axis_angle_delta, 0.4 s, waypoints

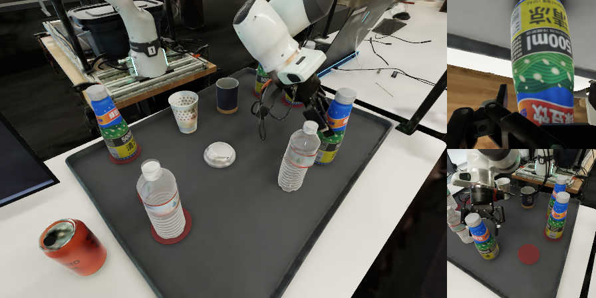R 776 140 121, 58 38 -72, -54 84 0, 88. Camera 943 -350 477, -55 44 -71, 64 77 -1

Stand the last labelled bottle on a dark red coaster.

position: 0.8 0.2 -0.6; rotation: -0.35 -0.46 -0.82 0.6; gripper: 8.8
